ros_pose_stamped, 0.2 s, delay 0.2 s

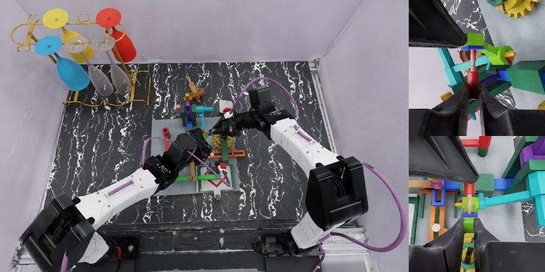R 374 -57 134, 1 92 -40, 100 1 5, 12. L 365 -1 131, 62 -55 -56, -43 35 -83, 13. Camera 73 -3 839, 37 -2 -93, -2 -100 1
right_pose: {position: {x: 0.3738, y: -0.0573, z: 0.1336}, orientation: {x: -0.578, y: -0.603, z: -0.403, w: 0.374}}
right_gripper: {position: 0.0118}
left_pose: {position: {x: 0.3647, y: -0.0011, z: 0.1308}, orientation: {x: -0.373, y: 0.800, z: -0.430, w: 0.190}}
left_gripper: {position: 0.0126}

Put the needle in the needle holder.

right_pose: {position: {x: 0.3735, y: -0.0543, z: 0.1387}, orientation: {x: -0.569, y: -0.604, z: -0.410, w: 0.377}}
right_gripper: {position: 0.0000}
left_pose: {position: {x: 0.3616, y: -0.0111, z: 0.1271}, orientation: {x: -0.364, y: 0.805, z: -0.432, w: 0.179}}
left_gripper: {position: 0.0000}
